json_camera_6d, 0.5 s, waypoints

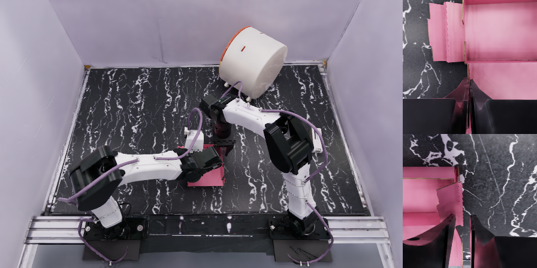R 81 64 1031, 4 48 88, 100 -5 -2, 19. L -42 114 990, -7 -19 98, 100 6 8, 1. Camera 966, -1 -51 -86
{"right": {"position": [0.081, 0.064, 1.031], "rotation": [-0.035, -0.878, 0.478, 0.999, -0.050, -0.019], "gripper": 0.019}, "left": {"position": [-0.042, 0.114, 0.990], "rotation": [0.070, -0.980, -0.184, 0.995, 0.056, 0.077], "gripper": 0.001}}

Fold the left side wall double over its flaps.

{"right": {"position": [0.074, 0.063, 1.042], "rotation": [-0.033, -0.895, 0.445, 0.999, -0.036, 0.002], "gripper": 0.020}, "left": {"position": [-0.042, 0.114, 0.990], "rotation": [0.070, -0.980, -0.184, 0.995, 0.057, 0.078], "gripper": 0.000}}
